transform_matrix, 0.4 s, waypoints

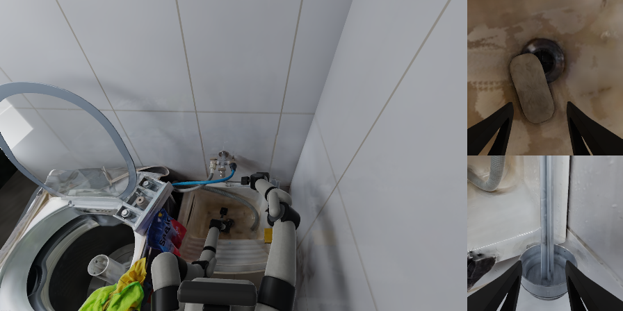R 583 -175 97, 35 -20 -91, 92 -8 37, 45. L 487 45 -240, 36 -23 -91, -24 -96 15, 54. Camera -91 -49 1108, 66 4 -75, 4 -100 -1
right matrix: 0.148 0.925 0.350 0.583 0.976 -0.080 -0.204 -0.175 -0.161 0.372 -0.914 0.097; gripper: 0.045
left matrix: 0.902 -0.243 0.358 0.487 -0.168 -0.959 -0.229 0.045 0.398 0.146 -0.905 -0.240; gripper: 0.054

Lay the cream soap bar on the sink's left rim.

right matrix: 0.154 0.924 0.350 0.584 0.975 -0.086 -0.204 -0.173 -0.158 0.373 -0.914 0.098
left matrix: 0.902 -0.240 0.360 0.484 -0.168 -0.961 -0.219 0.049 0.399 0.137 -0.907 -0.277
